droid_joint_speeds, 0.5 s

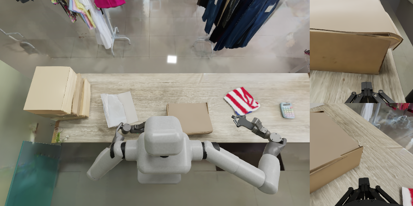R joints -89 60 63 -79 71 -37 80, 234 -492 194, 62 72 -32, 78 -58 22, 0. L joints 33 38 13 -124 -14 8 -57, 169 8 52, 4 -95 -30, -98 -9 16, 0. Camera -38 41 1222, 34 0 -94, 0 -100 0

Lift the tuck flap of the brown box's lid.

[0.00, 0.00, 0.00, 0.00, 0.00, 0.00, 0.00, 1.00, 0.15, -0.02, 0.08, -0.01, 0.06, -0.30, 0.00, 1.00]
